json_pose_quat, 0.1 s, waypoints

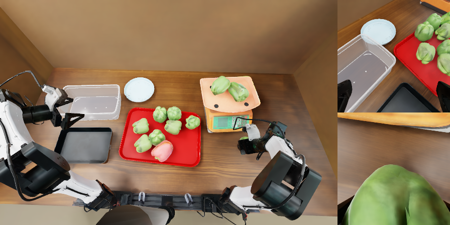R 259 -391 37, 29 5 -96, 21 -98 1, 74. L 318 375 272, 54 -60 -59, -73 -69 3, 96. Camera -4 -12 845, 48 2 -88, 3 -100 0
{"right": {"position": [0.259, -0.391, 0.037], "rotation": [0.008, -0.984, -0.104, -0.147], "gripper": 0.074}, "left": {"position": [0.318, 0.375, 0.272], "rotation": [0.190, 0.821, -0.347, 0.412], "gripper": 0.096}}

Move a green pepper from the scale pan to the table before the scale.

{"right": {"position": [0.266, -0.391, 0.034], "rotation": [0.022, -0.979, -0.110, -0.168], "gripper": 0.068}, "left": {"position": [0.319, 0.374, 0.272], "rotation": [0.188, 0.822, -0.348, 0.409]}}
